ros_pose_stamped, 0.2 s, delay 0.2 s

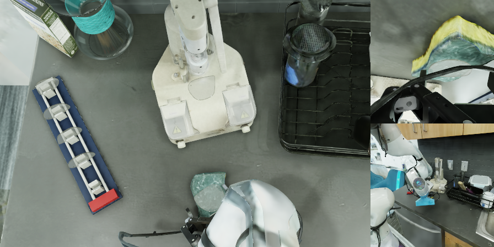R 440 36 37, 55 39 -74, -57 82 1, 82. Camera 323 -10 888, 31 11 -95, 3 -99 -10
pose: {position: {x: 0.4403, y: 0.0364, z: 0.0372}, orientation: {x: -0.277, y: 0.890, z: 0.111, w: 0.345}}
gripper: {position: 0.0820}

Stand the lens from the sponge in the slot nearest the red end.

pose: {position: {x: 0.4447, y: 0.0316, z: 0.0334}, orientation: {x: -0.270, y: 0.894, z: 0.106, w: 0.343}}
gripper: {position: 0.0817}
